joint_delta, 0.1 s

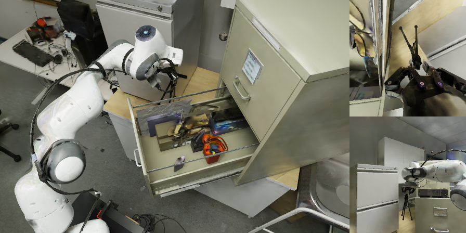R joints 50 30 -62 -76 28 116 18, 759 42 389, 44 -5 -90, 43 89 17, 35. Camera 110 -346 1106, 51 30 -81, 50 -87 -1

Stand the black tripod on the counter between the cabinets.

R489558484498485530578466
